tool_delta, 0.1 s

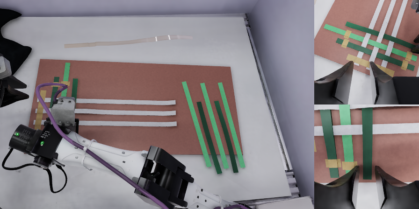R -179 815 221, -1 83 56, 100 2 0, 26. L -295 719 336, 82 47 32, 37 -1 -93, 31. Camera 847, 10 91 39, 99 -11 0

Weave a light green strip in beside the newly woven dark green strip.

R502499485500500500500 L500500500500500500501
